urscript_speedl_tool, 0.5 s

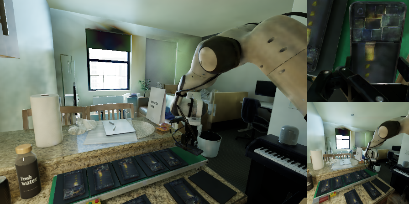R 233 446 846, -2 100 1, 73 1 69, 76. Camera 547, 1 20 98, 100 -4 0

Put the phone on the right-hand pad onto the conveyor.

speedl(in_tool([0.011, 0.003, 0.064, -0.01, 0.00, 0.18]), a=5)
rq_move(77)
